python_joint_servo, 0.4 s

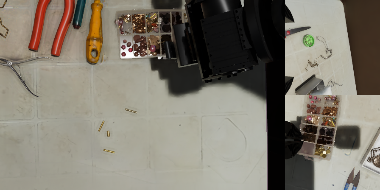R joints -88 -41 110 -101 -153 37 -60, 375 -135 42, -1 0 -100, 22 -98 0, 3. L joints -1 9 16 -135 -34 70 -63, 471 339 155, 79 -21 -58, -27 -96 -2, 94. Camera 311 -3 727, -1 -9 -100, 0 -100 9
right.servo_j([-1.542, -0.709, 1.926, -1.756, -2.674, 0.650, -1.049])
right.gripper.move(0.003)
left.servo_j([-0.018, 0.154, 0.279, -2.355, -0.600, 1.230, -1.100])
left.gripper.move(0.094)

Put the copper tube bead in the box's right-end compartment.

right.servo_j([-1.526, -0.707, 1.924, -1.691, -2.633, 0.677, -1.008])
right.gripper.move(0.000)
